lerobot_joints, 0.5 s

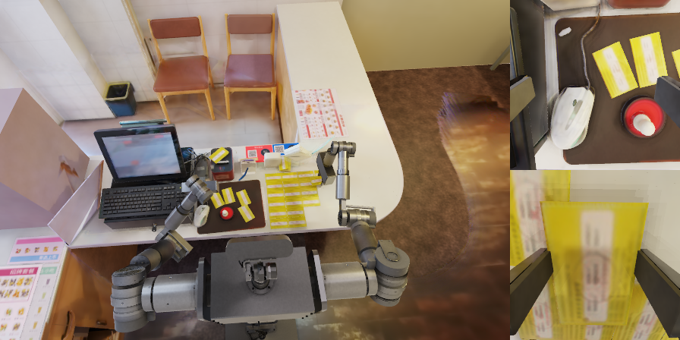R joints 148 -83 -85 -50 0 109 75, 589 -376 29, 0 1 -100, -99 -11 0, 51. L joints -120 -94 137 -115 -6 126 -50, 498 230 155, 34 0 -94, 0 -100 0, 80. Camera -139 8 1390, 51 -2 -86, -6 -100 -2
{"right_j1.pos": 148.2, "right_j2.pos": -83.2, "right_j3.pos": -85.4, "right_j4.pos": -50.2, "right_j5.pos": 0.5, "right_j6.pos": 108.7, "right_j7.pos": 75.3, "right_grip.pos": 63, "left_j1.pos": -119.8, "left_j2.pos": -94.4, "left_j3.pos": 136.9, "left_j4.pos": -115.5, "left_j5.pos": -5.6, "left_j6.pos": 125.6, "left_j7.pos": -49.9, "left_grip.pos": 100}

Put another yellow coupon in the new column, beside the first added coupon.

{"right_j1.pos": 147.0, "right_j2.pos": -81.4, "right_j3.pos": -83.4, "right_j4.pos": -51.6, "right_j5.pos": -0.8, "right_j6.pos": 109.0, "right_j7.pos": 78.6, "right_grip.pos": 57, "left_j1.pos": -119.8, "left_j2.pos": -94.4, "left_j3.pos": 136.9, "left_j4.pos": -115.5, "left_j5.pos": -5.6, "left_j6.pos": 125.6, "left_j7.pos": -49.9, "left_grip.pos": 100}
